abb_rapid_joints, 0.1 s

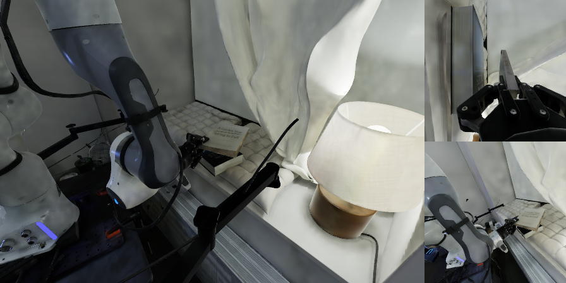R joints -28 16 0 -158 131 97 -86, 504 -45 172, 93 35 -4, 5 -1 100, 22. Camera 205 -550 537, 47 71 -52, 84 -55 0
MoveAbsJ [-28.3,16.2,0.5,-157.7,131.1,97.2,-85.7], vmax, fine, tool0;
g_MoveTo 22.4;

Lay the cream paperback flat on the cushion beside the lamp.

MoveAbsJ [-29.9,16.0,-0.7,-158.2,135.2,94.8,-87.2], vmax, fine, tool0;
g_MoveTo 0.0;
